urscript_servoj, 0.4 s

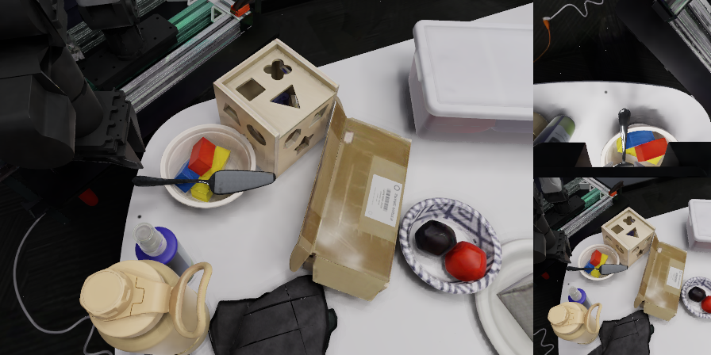R joints -37 98 77 -71 3 100, 264 -157 151, -6 -2 -100, -68 73 3, 23. Camera 563 -229 582, -30 34 -89, 75 67 0
servoj([-0.6502, 1.7045, 1.3468, -1.2462, 0.0486, 1.7378])
rq_move(176)

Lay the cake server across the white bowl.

servoj([-0.6487, 1.6896, 1.3538, -1.2593, 0.0524, 1.7395])
rq_move(171)
